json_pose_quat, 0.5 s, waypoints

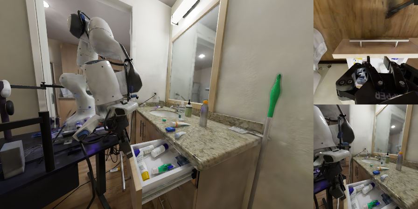R 549 -13 -10, 12 26 -96, -87 49 2, 42. Camera 829 -219 232, -58 80 -13, 80 59 5
{"arm": {"position": [0.549, -0.013, -0.010], "rotation": [0.121, -0.500, 0.854, 0.081], "gripper": 0.042}}

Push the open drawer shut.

{"arm": {"position": [0.490, -0.063, -0.047], "rotation": [0.165, -0.500, 0.844, 0.100], "gripper": 0.043}}
